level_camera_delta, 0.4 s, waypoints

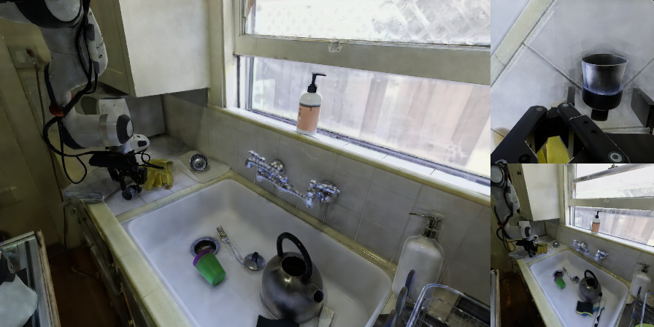R -421 536 799, -1 100 1, -99 -1 14, 60. Camera 559, 1 46 89, 100 -2 0

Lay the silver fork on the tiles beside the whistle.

R502499499499499499499
